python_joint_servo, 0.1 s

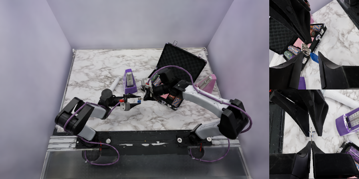R joints 39 80 56 -22 -41 -35, 211 -7 164, -1 84 -54, 100 2 0, 2. L joints -31 86 17 70 59 33, 209 25 143, 0 -100 -1, -84 0 -54, 35. Camera -171 60 941, 50 -1 -87, -2 -100 0
right.servo_j([0.676, 1.388, 0.978, -0.389, -0.711, -0.612])
right.gripper.move(0.002)
left.servo_j([-0.543, 1.510, 0.290, 1.223, 1.024, 0.569])
left.gripper.move(0.035)

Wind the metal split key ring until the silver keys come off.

right.servo_j([0.677, 1.388, 0.974, -0.394, -0.713, -0.610])
right.gripper.move(0.000)
left.servo_j([-0.544, 1.484, 0.255, 1.251, 1.013, 0.609])
